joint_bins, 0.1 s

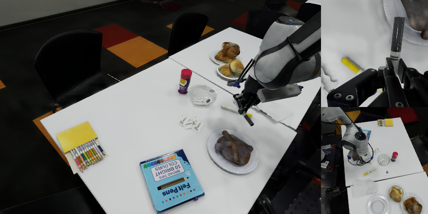R joints 7 15 -15 -145 8 159 4, 449 -76 94, -1 0 -100, 36 93 0, 14. Camera 237 518 618, 54 -45 -71, -58 -81 7

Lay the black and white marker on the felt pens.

133 125 128 126 125 127 136 0
